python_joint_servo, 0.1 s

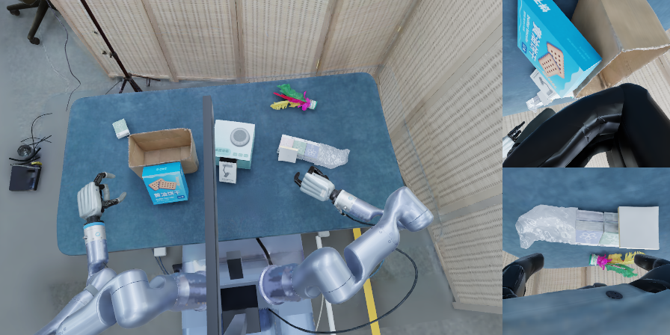R joints 31 -67 -15 -79 -111 82 -50, 354 -287 141, 67 -20 -72, 26 96 -2, 85, tips 0 86 124, -7 159 132, -18 82 83, -34 84 72, -50 83 64. L joints 26 -76 -48 -117 -96 -50 186, 337 378 235, 55 -64 -53, 83 46 31, 56, tips 0 91 121, 17 141 142, 23 81 92, 35 84 69, 52 85 62. Camera 0 -44 1230, 35 -2 -94, -8 -100 -1
right.servo_j([0.541, -1.177, -0.269, -1.380, -1.940, 1.423, -0.876])
right.gripper.move(0.085)
right.move_thumb(0.000, 0.086, 0.124)
right.move_index(-0.007, 0.159, 0.132)
right.move_middle(-0.018, 0.082, 0.083)
right.move_ring(-0.034, 0.084, 0.072)
right.move_little(-0.050, 0.083, 0.064)
left.servo_j([0.450, -1.324, -0.835, -2.034, -1.678, -0.870, 3.240])
left.gripper.move(0.056)
left.move_thumb(0.000, 0.091, 0.121)
left.move_index(0.017, 0.141, 0.142)
left.move_middle(0.023, 0.081, 0.092)
left.move_ring(0.035, 0.084, 0.069)
left.move_little(0.052, 0.085, 0.062)

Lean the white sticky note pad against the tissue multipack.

right.servo_j([0.532, -1.159, -0.276, -1.389, -1.951, 1.438, -0.874])
right.gripper.move(0.091)
right.move_thumb(0.000, 0.087, 0.124)
left.gripper.move(0.062)
left.move_thumb(0.000, 0.091, 0.120)
left.move_index(0.017, 0.140, 0.142)
